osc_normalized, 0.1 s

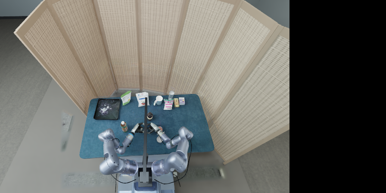R 352 -16 90, -28 93 -26, 96 29 2, 38, tips -19 95 111, -42 130 132, -35 75 73, -49 70 65, -64 71 56. L 350 -9 149, -3 -100 -1, 100 -3 0, 36, tips 9 94 117, 31 129 142, 37 66 97, 46 70 74, 63 69 66. Camera -108 -5 1397, 56 0 -83, -1 -100 -1

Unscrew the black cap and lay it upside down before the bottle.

[-0.002, 0.000, -0.001, 0.003, 0.004, -0.103, 1.00, 0.000, 0.000, 0.000, 0.000, 0.000, 0.000, 0.000, 0.000, 0.000, 0.000, 0.000, 0.000, 0.000, 0.000, 0.000, 0.000, 0.000, 0.000, -0.009, 0.002, 0.029, 1.00, 0.000, 0.000, 0.000, 0.000, 0.000, 0.000, 0.000, 0.000, 0.000, 0.000, 0.000, 0.000, 0.000, 0.000, 0.000]
